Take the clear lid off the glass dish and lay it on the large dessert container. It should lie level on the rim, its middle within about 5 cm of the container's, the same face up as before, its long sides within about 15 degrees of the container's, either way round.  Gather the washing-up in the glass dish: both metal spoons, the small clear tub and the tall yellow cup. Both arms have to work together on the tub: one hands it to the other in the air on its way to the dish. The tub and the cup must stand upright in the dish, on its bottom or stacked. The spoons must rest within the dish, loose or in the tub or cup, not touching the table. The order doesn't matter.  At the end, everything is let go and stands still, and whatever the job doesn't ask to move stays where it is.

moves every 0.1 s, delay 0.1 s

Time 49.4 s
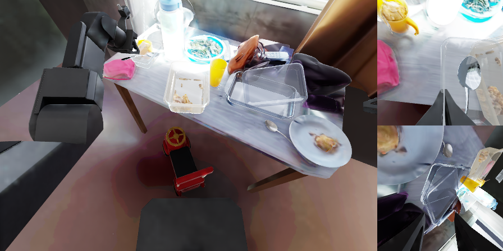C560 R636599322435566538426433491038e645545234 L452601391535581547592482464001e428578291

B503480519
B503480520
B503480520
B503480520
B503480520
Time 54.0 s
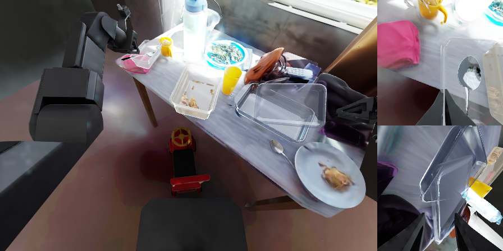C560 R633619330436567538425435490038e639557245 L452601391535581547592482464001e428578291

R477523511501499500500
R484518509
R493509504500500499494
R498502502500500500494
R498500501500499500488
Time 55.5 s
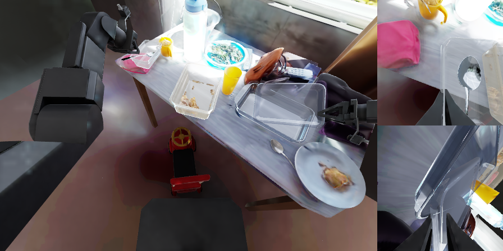C560 R626626334436567539425435489017e636562249 L452601391535581547592482464001e428578291

hold
R502501499
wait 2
R498495497501498502500
R495490495501497505500
R493482493502497509500
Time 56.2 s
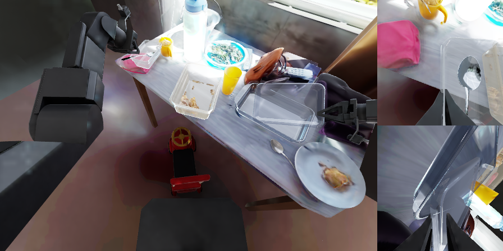C560 R625625333434565537427433488016e636562248 L452601391535581547592482464001e428578291

R491478491503497511500
R491475489503496511504
R491473490504495511504
R486470490504496509504
R482468488503498506504e514477482
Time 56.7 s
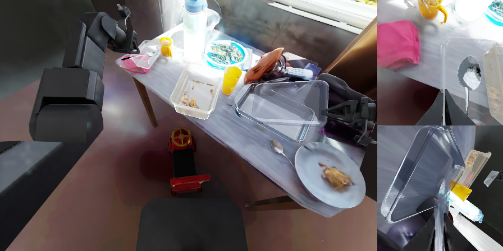C560 R619614328421550534442421481008e638560244 L452601391535581547592482464001e428578291

R474463484502498504504e519466476
R466463480500498502504
R452473485500503511500
R445483489499507518500
R444493493499510522500
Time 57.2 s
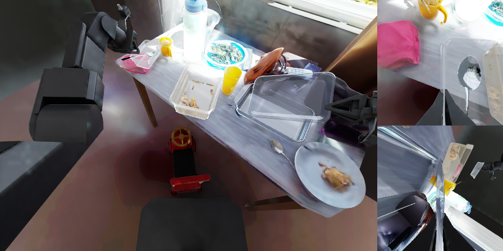C560 R604602323419540543451414487007e643551234 L452601391535581547592482464001e428578291

R449494497500512523500
R452495500500513523500
R452495500499513523500
R449495501499515522500
R446494502500517521500
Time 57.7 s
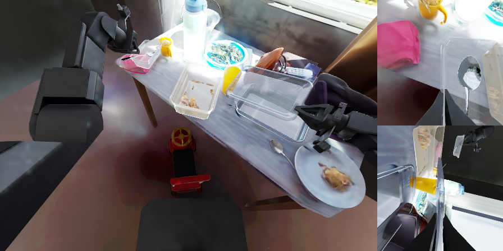C560 R582604325425513565482402499007e638564229 L452601391535581547592482464001e428578291

R437494504502518517500
R432496506502520512500
R427494506502519509500
R425495505502519506500
R426493508502519505500
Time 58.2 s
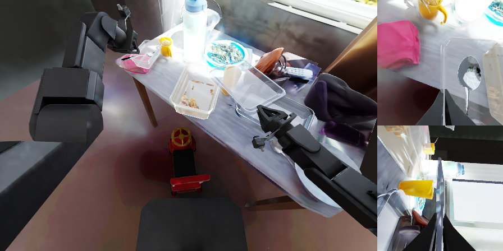C560 R553608328458505591494400502007e619588228 L452601391535581547592482464001e428578291

R426489512503519506500
R428490513503519506500
R428495512501520505500
R431502513500520503500
R431507514499520503500
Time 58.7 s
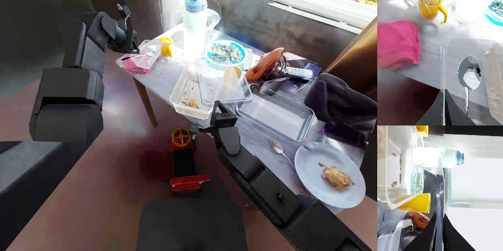C560 R519606333497499600498400499007e582610235 L452601391535581547592482464001e428578291

R440512514498515502500
R447516514498509502500
R468517512499504499500e476495527
R479518511e493494527
R491509508
